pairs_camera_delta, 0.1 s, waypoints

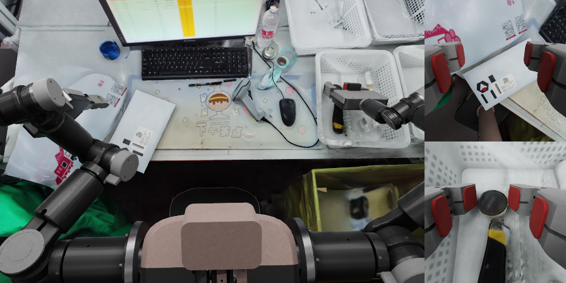R 505 -224 1187, 3 -40 92, 100 5 -1, 46. L -406 -90 980, 0 -7 100, 76 -65 -4, 104. Camera 1121, 0 -26 -97

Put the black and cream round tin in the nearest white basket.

R: position x=+0 y=+1 z=+1 rotation rx=-0.5 ry=-0.4 rz=+0.3 grip=+20 | L: position x=+0 y=+0 z=+0 grip=+2
